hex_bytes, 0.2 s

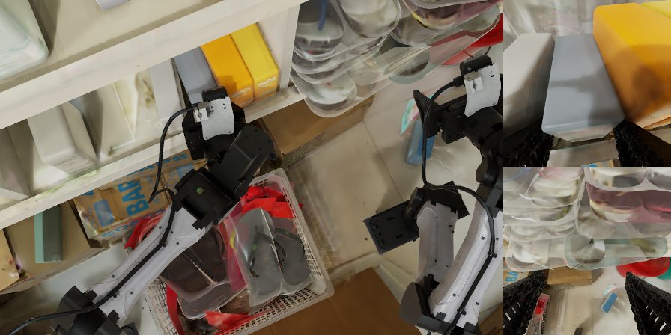R 319 908 286, -33 55 77, 92 1 39, 94. L -77 992 275, -24 47 85, 97 5 25, 61. Camera 1558, 0 99 16, 100 0 0

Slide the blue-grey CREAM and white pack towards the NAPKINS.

8008008008008008000007FC80080080D7F8807570
